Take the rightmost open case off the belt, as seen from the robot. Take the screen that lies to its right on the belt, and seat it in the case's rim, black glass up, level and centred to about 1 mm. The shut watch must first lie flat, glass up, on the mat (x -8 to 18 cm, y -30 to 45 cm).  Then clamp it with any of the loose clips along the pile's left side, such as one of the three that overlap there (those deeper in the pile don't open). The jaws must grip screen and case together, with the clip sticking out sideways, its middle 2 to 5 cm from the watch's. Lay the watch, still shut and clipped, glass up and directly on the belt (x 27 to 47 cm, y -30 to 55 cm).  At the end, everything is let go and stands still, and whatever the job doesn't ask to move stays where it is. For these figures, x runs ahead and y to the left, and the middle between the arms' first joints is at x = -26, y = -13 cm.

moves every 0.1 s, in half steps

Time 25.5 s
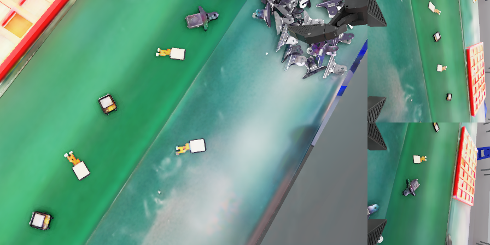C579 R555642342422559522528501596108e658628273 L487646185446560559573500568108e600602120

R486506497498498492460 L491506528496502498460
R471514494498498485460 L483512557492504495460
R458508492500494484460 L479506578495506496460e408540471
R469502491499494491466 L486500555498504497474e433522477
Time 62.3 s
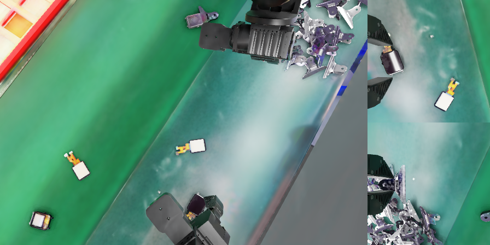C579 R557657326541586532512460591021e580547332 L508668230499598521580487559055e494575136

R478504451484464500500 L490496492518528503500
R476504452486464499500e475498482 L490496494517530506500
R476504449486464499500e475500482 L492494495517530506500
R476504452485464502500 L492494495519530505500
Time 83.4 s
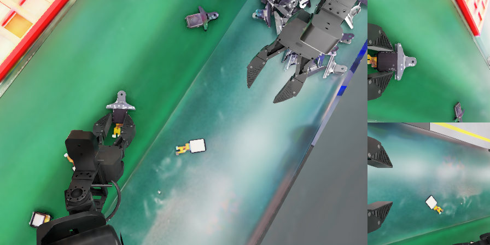C579 R543651295469582452416500554059e643564343 L459671286503565576600500496037e493600165

L500512500
L499514498
L502514499e508514502
L502510499
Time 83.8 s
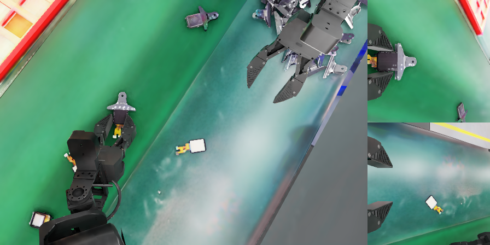C579 R543651295469582452416500554059e643564343 L459673286503565576600500495037e493601166

hold
hold
hold
hold
L500500500500500500516
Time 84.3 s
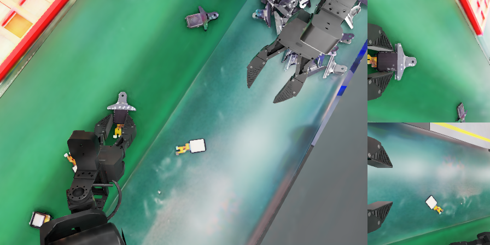C579 R543651295469582452416500554059e643564343 L459673286504565576600500496037e494602166

L500500500500498500516
L500500500500500500512
L502500499500500500505
hold
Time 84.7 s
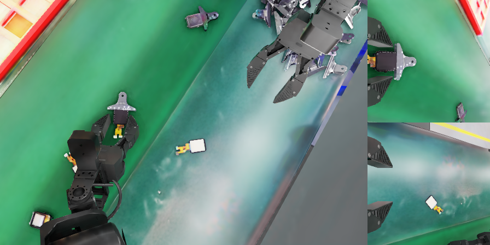C579 R543651295469582452416500554059e643564343 L459673286503565576600500496051e494602166

hold
hold
L498488489
L499476482
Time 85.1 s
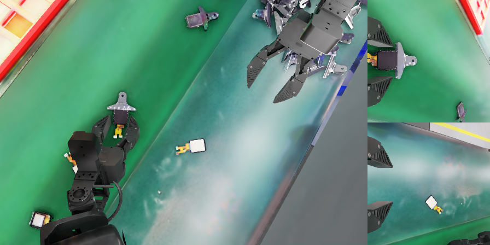C579 R543651295469582452416500554059e643564343 L460672284503565576600500496051e494601164

L497464479
L497454483
L496444481
L498438480
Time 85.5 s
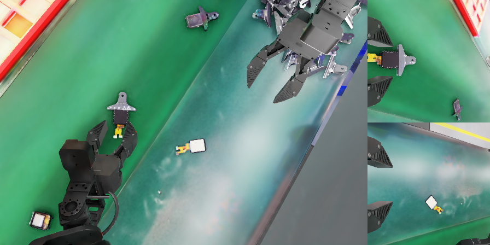C579 R543651295469582452416500554059e643564343 L460664279504566575600499496051e493597158

L495434480
L497432479
L496456489
L497480499e503504493
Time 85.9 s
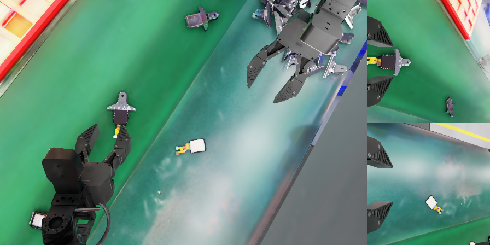C579 R543651295469582452416500554059e643564343 L458654276503565576600500496051e492593153

L501496502e504510500
L502498503
L502498503
hold
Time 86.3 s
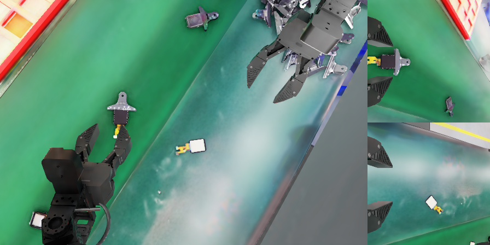C579 R543651295469582452416500554059e643564343 L458654276503565576600500496051e492594153

hold
hold
hold
hold
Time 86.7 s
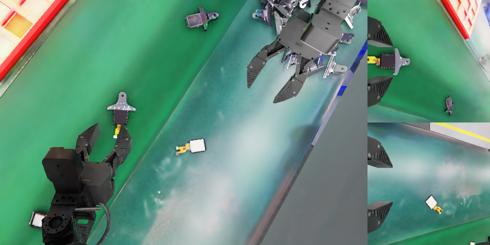C579 R543651295469582452416500554059e643564343 L459654276503565576600500496051e492594153

hold
hold
hold
hold
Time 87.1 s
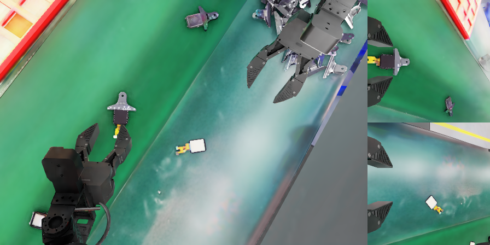C579 R543651295469582452416500554059e643564343 L459654276503565576600500496051e492594153

hold
hold
hold
hold
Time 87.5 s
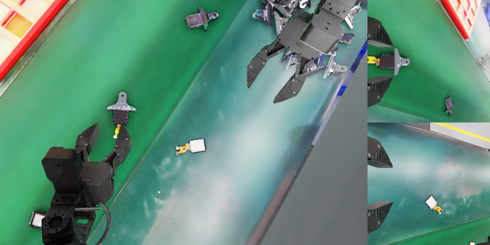C579 R543651295469582452416500554059e643564343 L459654276503565576600500496051e492594153

done
